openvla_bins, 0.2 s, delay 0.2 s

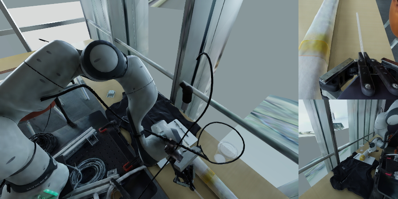R 201 414 656, 48 88 -3, -78 41 -47, 6. Camera 804, 0 -72 -69

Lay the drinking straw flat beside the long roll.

128 131 131 128 129 128 19
